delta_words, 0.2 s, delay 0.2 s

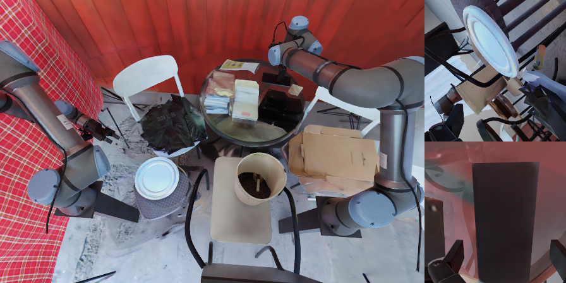R 386 896 860, 0 100 0, 21 0 98, 87. L -536 1069 523, 83 35 -43, 1 76 65, 87. Camera 946, 1 90 44, 100 -1 0

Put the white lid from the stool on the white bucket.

R right 0 open 1 L right 63 down 53 near 73 tipnear 29 ccw 4 tipright 1
